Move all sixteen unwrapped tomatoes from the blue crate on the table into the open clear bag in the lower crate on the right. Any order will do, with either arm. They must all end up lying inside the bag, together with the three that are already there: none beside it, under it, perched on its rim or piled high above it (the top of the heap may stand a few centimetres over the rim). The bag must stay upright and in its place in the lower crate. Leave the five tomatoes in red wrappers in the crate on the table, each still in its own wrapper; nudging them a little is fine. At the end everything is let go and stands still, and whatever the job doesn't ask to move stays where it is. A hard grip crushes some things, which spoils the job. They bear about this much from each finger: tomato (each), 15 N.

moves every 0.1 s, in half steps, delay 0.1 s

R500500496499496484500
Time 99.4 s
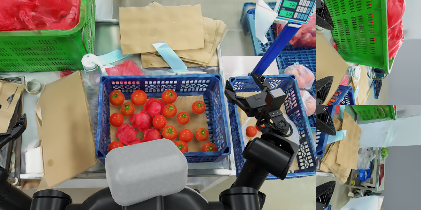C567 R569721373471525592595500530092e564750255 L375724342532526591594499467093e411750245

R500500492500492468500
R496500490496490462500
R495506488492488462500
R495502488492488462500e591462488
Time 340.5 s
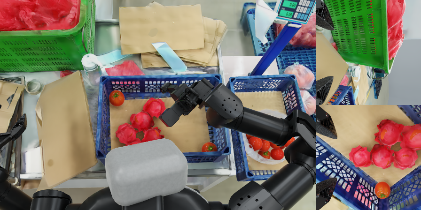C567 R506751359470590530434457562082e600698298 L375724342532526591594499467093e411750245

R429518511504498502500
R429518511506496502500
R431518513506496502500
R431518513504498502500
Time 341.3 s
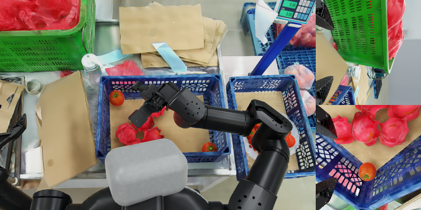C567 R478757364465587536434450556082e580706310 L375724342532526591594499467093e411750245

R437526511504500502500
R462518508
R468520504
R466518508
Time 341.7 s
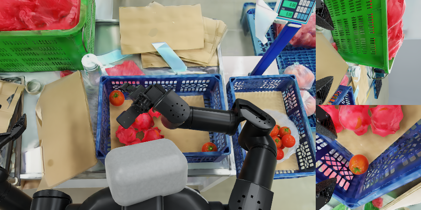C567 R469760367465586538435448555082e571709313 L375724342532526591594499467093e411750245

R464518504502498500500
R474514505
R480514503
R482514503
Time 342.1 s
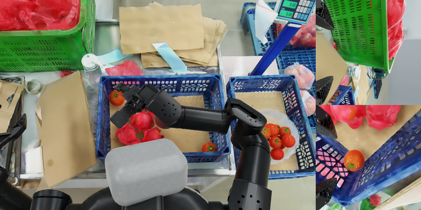C567 R463763368464585538434448554082e566710314 L375724342532526591594499467093e411750245

R484514503
R486512501
R486510501
R486510501
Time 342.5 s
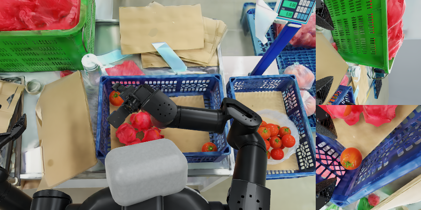C567 R460764368464585538434448554082e563711314 L375724342532526591594499467093e411750245

R488510501
R492508500
R496506500
R498504500
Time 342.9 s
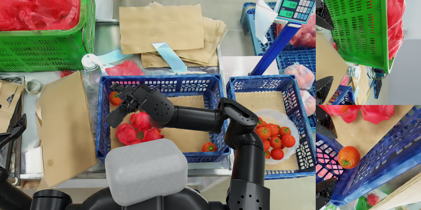C567 R459765369464585538434448554082e562711314 L375724342532526591594499467093e411750245

R498504498
R498504498
R498504498
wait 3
R494514506
R488528509
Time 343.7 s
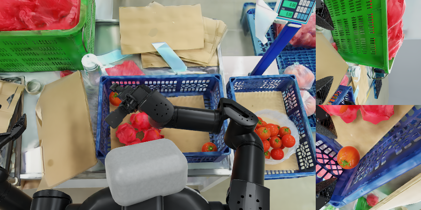C567 R458766369464585539434448554082e561712314 L375724342532526591594499467093e411750245

R485540511
R483544513
R485542513
R487538511
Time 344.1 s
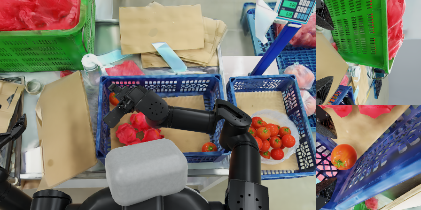C567 R455774372464585539434447554082e557714314 L375724342532526591594499467093e411750245

R489532511
R492526510
R496516506
R496514504
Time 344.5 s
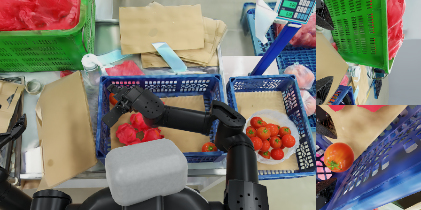C567 R453779374464585539434448554082e554715314 L375724342532526591594499467093e411750245

R494514504
R496514502
R496512502500500502495
R496512504500500502495
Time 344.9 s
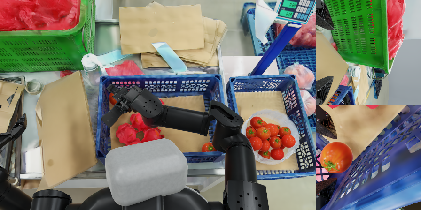C567 R452781375464585539434447554081e552716313 L375724342532526591594499467093e411750245

R496512502498500500495
R496510502498500500494
R496508502500500500494
R498506502500500500494
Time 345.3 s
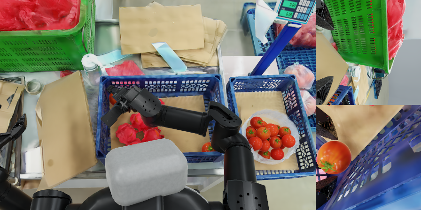C567 R451783376464585539434447554074e551716313 L375724342532526591594499467093e411750245

R500502500500500500494
R500500500500500500494
R500500500500500500495
hold
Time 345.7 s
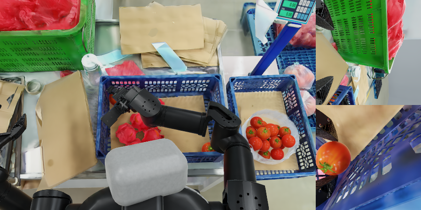C567 R451784376464585539434447554071e551716313 L375724342532526591594499467093e411750245

R504484498
R506468496500500500507
R508444496
R510428496
